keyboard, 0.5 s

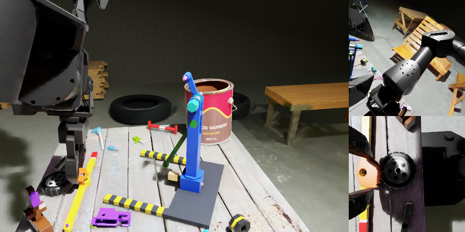R -259 431 567, -10 100 1, -11 -2 99, 58. L -182 41 618, 30 50 -81, -68 71 18, 64. Camera 467, 0 41 91, 100 0 0

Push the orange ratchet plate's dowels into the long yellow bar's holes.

R> d2 f4 w1 x41
